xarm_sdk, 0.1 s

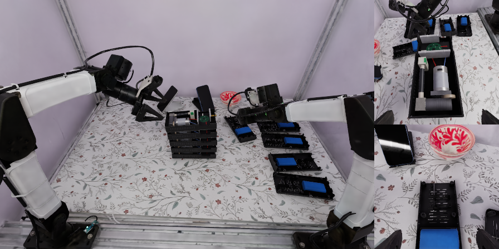R 474 -223 110, 72 23 -65, 31 -95 0, 81. L 339 119 244, 5 -87 -50, -100 -1 -8, 93. Camera -186 2 643, 74 4 -67, 4 -100 -1
right.set_servo_cartesian([474.5, -223.0, 109.7, -179.6, -49.4, 17.5])
right.set_gripper_position(727)
left.set_servo_cartesian([339.0, 119.4, 244.0, -171.4, -59.8, -96.9])
left.set_gripper_position(840)

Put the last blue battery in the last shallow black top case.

finish()
